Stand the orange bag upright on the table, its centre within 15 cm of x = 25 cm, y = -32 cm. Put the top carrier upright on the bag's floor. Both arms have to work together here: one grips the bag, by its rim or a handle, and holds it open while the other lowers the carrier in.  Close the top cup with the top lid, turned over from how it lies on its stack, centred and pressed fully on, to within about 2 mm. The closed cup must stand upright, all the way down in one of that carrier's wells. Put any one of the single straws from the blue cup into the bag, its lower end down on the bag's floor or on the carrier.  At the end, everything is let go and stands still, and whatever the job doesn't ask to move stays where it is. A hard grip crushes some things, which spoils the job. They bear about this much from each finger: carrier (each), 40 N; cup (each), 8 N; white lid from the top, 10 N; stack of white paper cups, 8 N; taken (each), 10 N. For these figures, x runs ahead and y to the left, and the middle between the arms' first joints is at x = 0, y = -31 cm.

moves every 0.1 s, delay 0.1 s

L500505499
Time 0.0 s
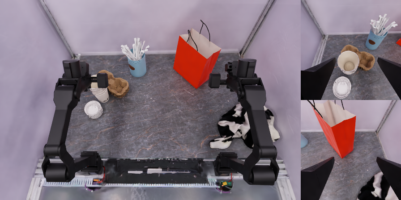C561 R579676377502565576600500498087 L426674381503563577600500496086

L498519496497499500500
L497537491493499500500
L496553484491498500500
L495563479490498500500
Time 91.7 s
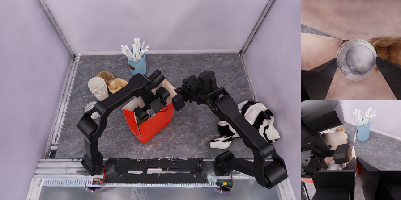C561 R521681363435552555571515569001 L500712351527596493425516436076

L502503501498500503500
L500502500
L499503499
L499502499
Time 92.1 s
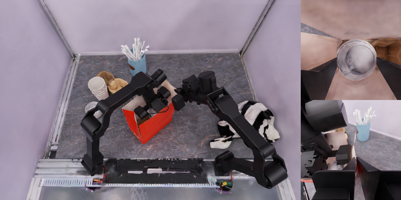C561 R521681363435552555571515569001 L500712351524597491424513436076

L499502499
L499503499
L499503499
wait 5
L500501500499500500509
L500502500499500500509
L500502499499500500505
hold
hold
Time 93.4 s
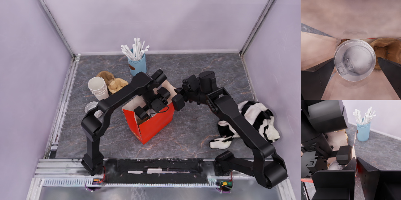C561 R521681363435552555571515569001 L500713351523597490424511436086

hold
L497495502501499501500
L496491504
L493492508504497501500
L491494510505496502500
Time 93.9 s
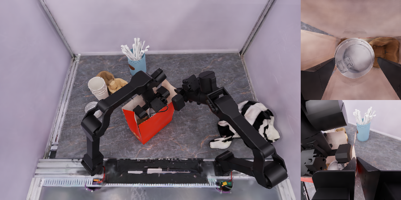C561 R521681363435552555571515569001 L498711351522597491425511435086

L492496509505496502500
L490492508506494501500
L489488507507493500500
L490480504508493498500
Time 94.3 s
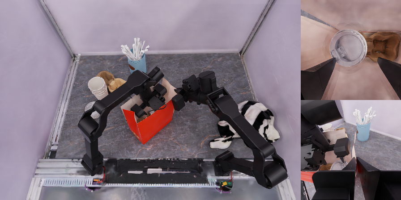C561 R521681363435552555571515569001 L495709355520598499429514431086

L492475500507495495500
L495471499505497494500
L497469500504498494500
L500468502505499495500
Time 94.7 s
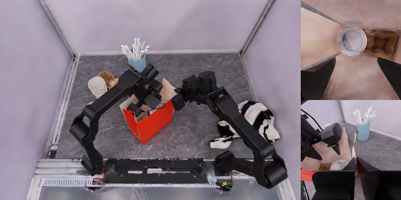C561 R521681363435552555571515569001 L492699355525596509434524428086

L502468504505500495500
L504467504505501495500
L505466504505502495500
L504464502506502495495
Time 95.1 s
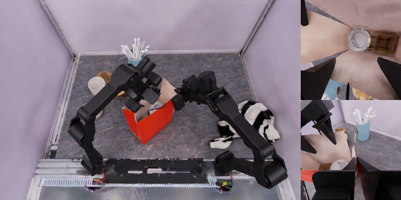C561 R521681363435552555571515569001 L493686357532594515437533430086

L504463500507502494495
L502459489511503493462
L499456481514503493464
L495455475516503492464
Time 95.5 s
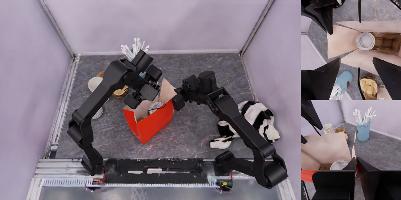C561 R521681363435552555571515569001 L495671354540588524437546437055

L492455475516501491485
L488456475514501491500
L485457475513500490500
L482459481511499490500
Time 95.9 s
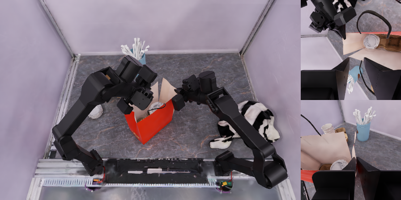C561 R521681363435552555571515569001 L491653344550576541442565451029

L481460484509499490500
L484467501506495490500
L489474513503491490500
L493479522502488490500
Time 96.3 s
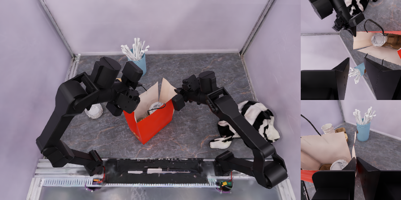C561 R521681363435552555571515569001 L485639341557564551454577456029

L495480523502488490500
L495481525502488490500
L495482525501488491500
L496489515501492494500
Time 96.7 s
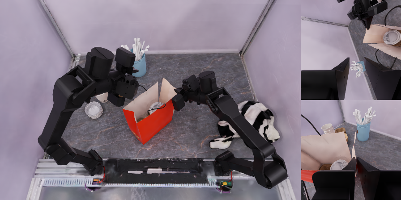C561 R521681363435552555571515569001 L483631351556555562472583451029

L499496504500497498500
hold
L500498500
hold
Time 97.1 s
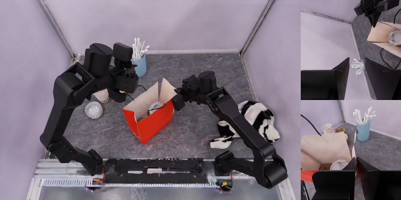C561 R521681363435552555571515569001 L482630353554554565477584450029

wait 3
L500500501
L501502506499497498500
L503505512496494495500
L505509519494490493500
L505512525493487491500
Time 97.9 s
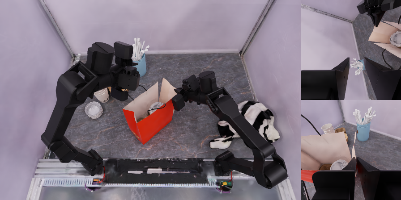C561 R521681363435552555571515569001 L483631357553553566484583446029

L506516530492485489500
L505518534491483487500
L503520537490481485500
L502524540490479484500
